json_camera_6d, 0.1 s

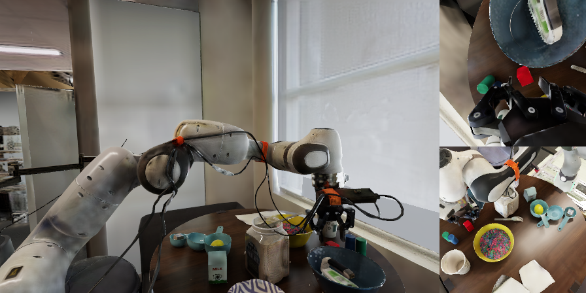R 350 289 668, 11 99 6, -99 10 11, 61. Camera 416, -2 -100 -7
{"arm": {"position": [0.350, 0.289, 0.668], "rotation": [-0.098, 0.068, -0.993, -0.989, 0.104, 0.105], "gripper": 0.061}}

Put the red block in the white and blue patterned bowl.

{"arm": {"position": [0.352, 0.316, 0.672], "rotation": [-0.072, 0.078, -0.994, -0.990, 0.118, 0.081], "gripper": 0.060}}
